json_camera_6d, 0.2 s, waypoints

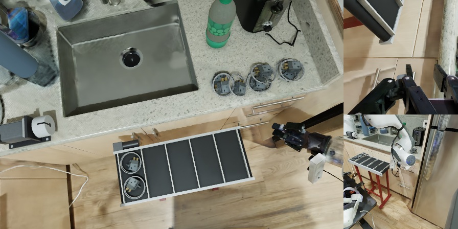R 373 55 867, -72 -30 62, -35 -62 -70, 37. Camera 850, -6 -26 -97
{"arm": {"position": [0.373, 0.055, 0.867], "rotation": [-0.601, 0.722, -0.344, -0.347, -0.623, -0.701], "gripper": 0.037}}

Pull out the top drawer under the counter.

{"arm": {"position": [0.403, 0.003, 0.920], "rotation": [-0.810, 0.532, -0.246, -0.181, -0.626, -0.758], "gripper": 0.036}}
